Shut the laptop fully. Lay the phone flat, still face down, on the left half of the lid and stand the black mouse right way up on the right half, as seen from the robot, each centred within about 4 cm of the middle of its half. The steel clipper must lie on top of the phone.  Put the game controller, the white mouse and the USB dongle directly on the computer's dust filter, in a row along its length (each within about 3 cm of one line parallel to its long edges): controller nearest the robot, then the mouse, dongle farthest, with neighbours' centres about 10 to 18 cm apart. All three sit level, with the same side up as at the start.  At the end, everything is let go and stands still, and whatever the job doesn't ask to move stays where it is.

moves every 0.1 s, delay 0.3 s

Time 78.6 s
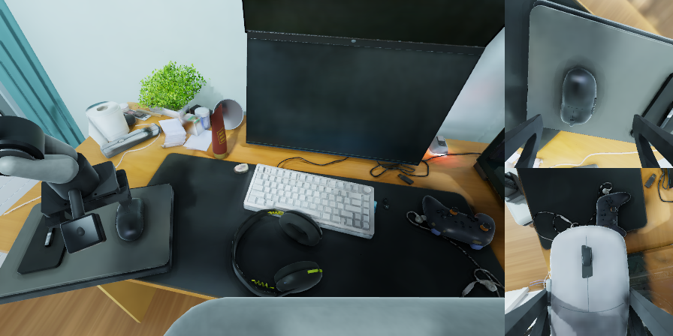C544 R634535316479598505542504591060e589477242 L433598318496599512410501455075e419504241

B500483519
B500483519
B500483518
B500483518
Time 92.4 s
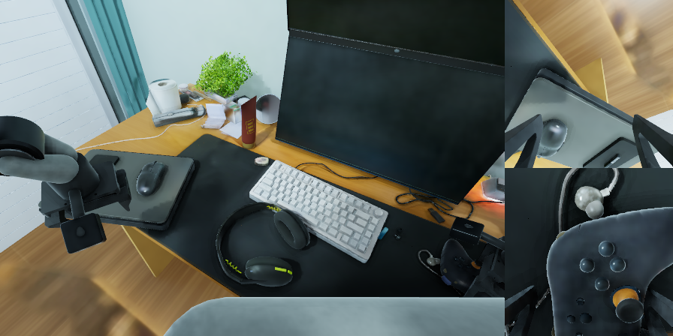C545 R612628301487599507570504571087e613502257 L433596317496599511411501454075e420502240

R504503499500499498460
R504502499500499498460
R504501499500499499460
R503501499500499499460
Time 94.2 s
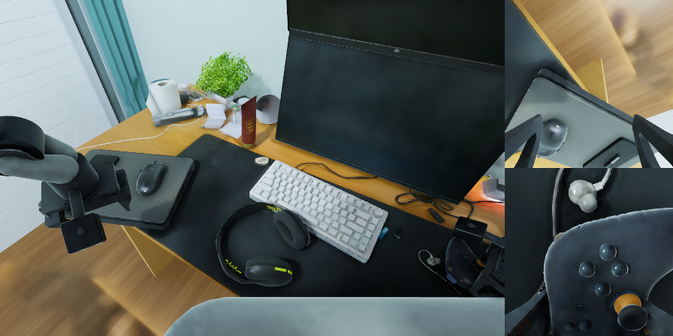C545 R614627301489599508570502571058e613501257 L433596317496599511411501454075e420502240

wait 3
R500486500
R500472500
R508456505
R514449507
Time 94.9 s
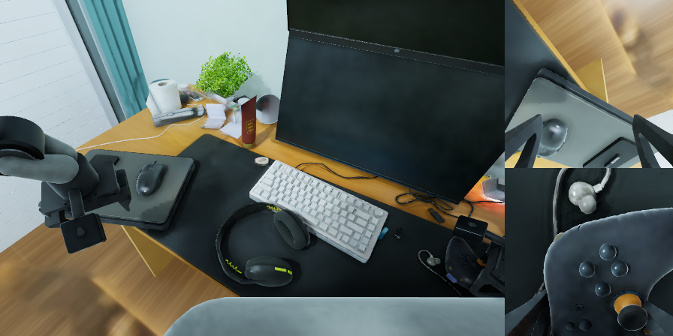C545 R613626301489599508570503571058e612500256 L433596317496599511411501454075e420502240

R517445507502500497490
R517445507502500497490
R516445507e476477474
R518445508502500498490e478481474
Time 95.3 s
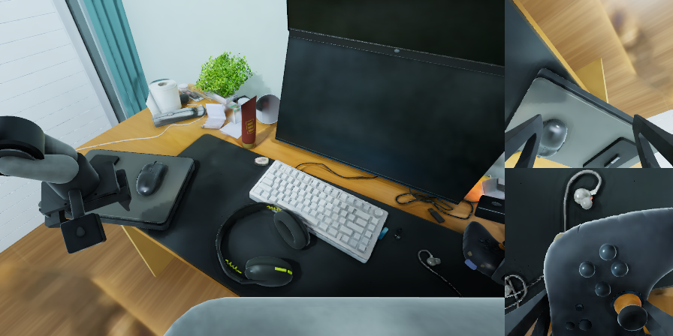C545 R616610302488599508570503571058e604489251 L433596317496599511411501454075e420502240

R521444509503501497490
R523443508502501496490
R519442510502500497490
R519443509502500497490
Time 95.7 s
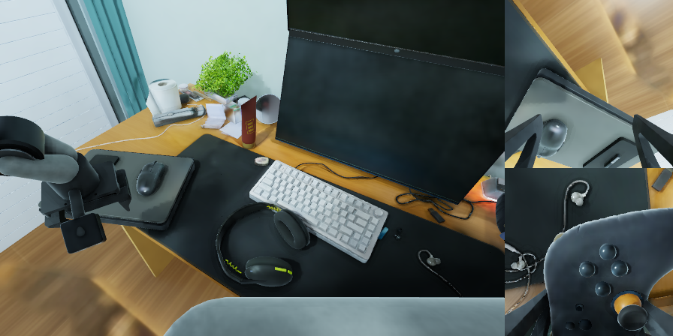C545 R620589304488599508570502572058e595479242 L433596317496599511411501454075e420502240

R519443509503500497490e492496480
R519443509503500497490e496499481
R519443509502500497490
R519445508502500497490
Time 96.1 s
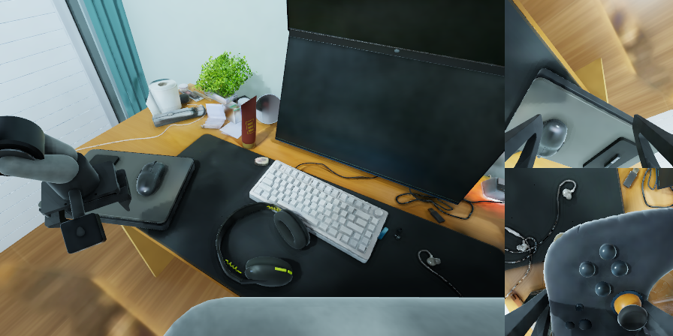C545 R626568306490599510570500572058e588475236 L433596317496599511411501454075e420502240

R518445507502501498490
R518444508502501498490
R518443508502501497490e505501499
R517445507502501498490e506502502
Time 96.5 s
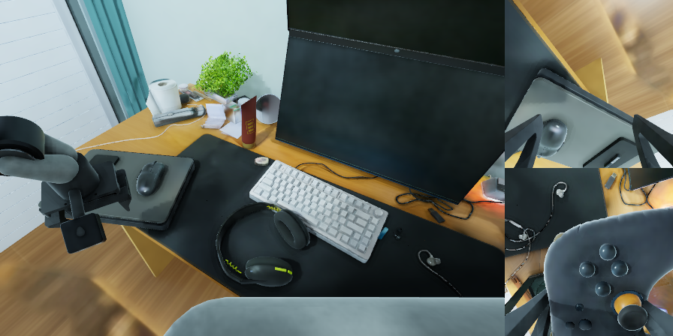C545 R632546309492599512569497572058e586474231 L433596317496599511411501454075e420502240

R517445508
R518446508502501498490
R511469506
R505492503
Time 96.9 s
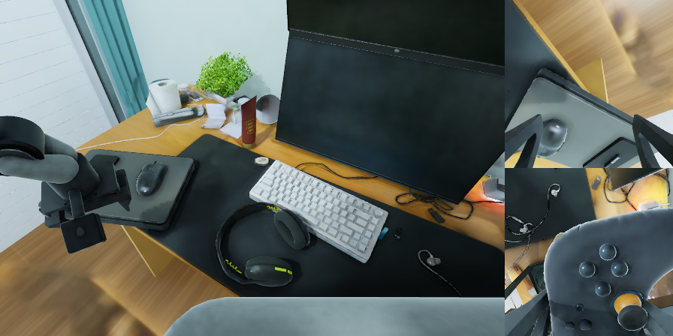C545 R638524312493599514570495571058e587474231 L433596317496599511411501454075e420502240

R501503502
R501502501
R501501501
R502500501
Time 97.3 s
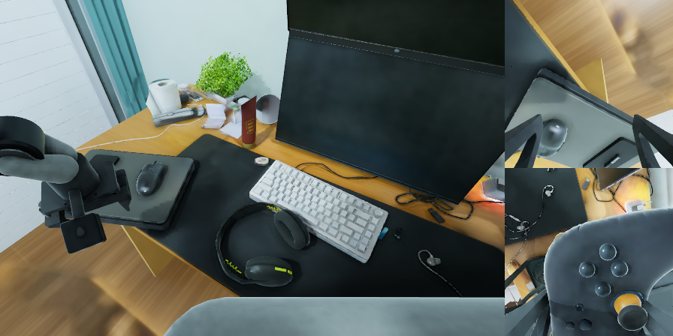C545 R642512313495599516571492570058e587473234 L433596317496599511411501454075e420502240

R502500501
hold
hold
hold
hold
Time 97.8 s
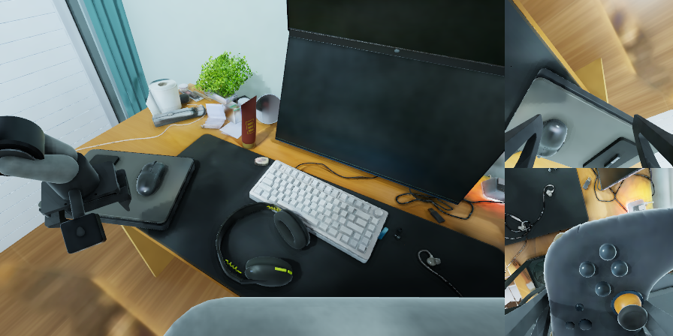C545 R642513313495599515570493571058e588474234 L433596317496599511411501454075e420502240

R503499496e500500499
R511501485500502499490e498501493
R522503467500506499490e497501486
R531506450500509499490e495502479
R532508438500510499490e493504474
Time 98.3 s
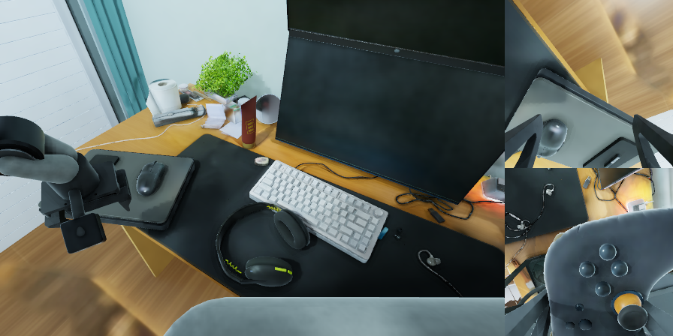C545 R642513313495599515570493571058e588474234 L433596317496599511411501454075e420502240

R531512429499511500490e492505471
R526518425499511501490e492507470
R519523426499509502490e491509471
R512526432499508503490e492509472
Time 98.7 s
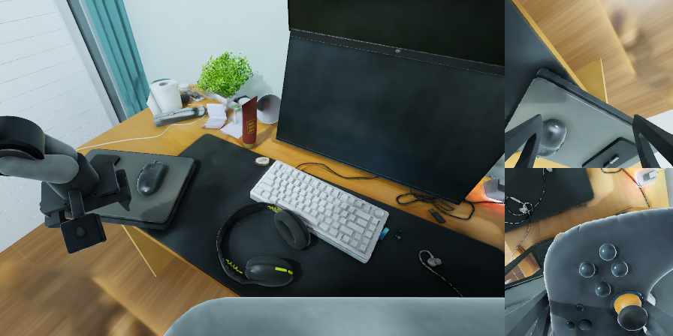C545 R654519292496599513578495563058e586475226 L433596317496599511411501454075e420502240

R507525441499507503490e493509476
R502521456500505503490e494508482
R500513473501503502490e496505489
R501503489e498502495
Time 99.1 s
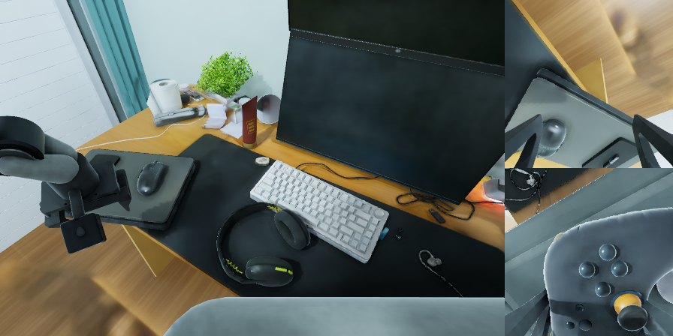C545 R661529264493599510585501553058e584478216 L433596317496599511411501454075e420502240

R501499496
R501499498
R501500498
R501500498
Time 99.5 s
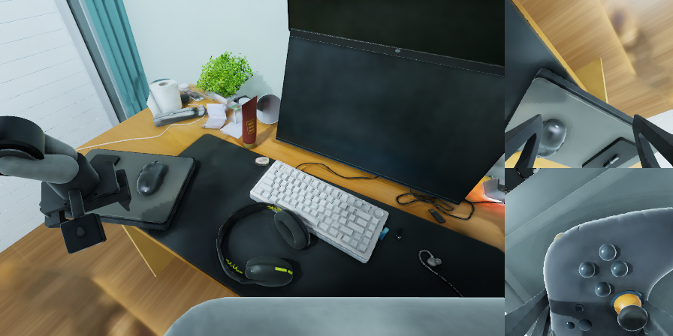C545 R661534254490599510587503550058e583480211 L433596317496599511411501454075e420502240

R501500498
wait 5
R500503500
R500507500
R500509500
R499510501
R498506503500499500522
R498504504499498500522
